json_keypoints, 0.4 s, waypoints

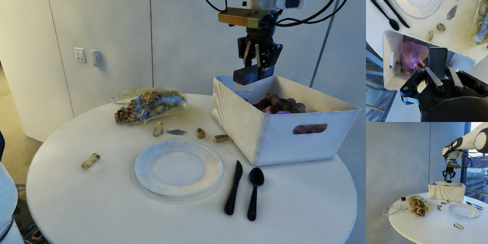R 594 -316 216, 17 -3 -99, 60 80 7, 49. Camera -62 -355 346, 83 33 -44, 39 -92 4
{"arm": {"points": [574.0, -311.8, 334.2, 573.3, -343.6, 213.5, 614.5, -288.3, 218.5]}}

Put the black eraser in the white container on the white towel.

{"arm": {"points": [641.9, -289.5, 299.7, 651.4, -307.2, 180.5, 673.2, -288.6, 183.0]}}
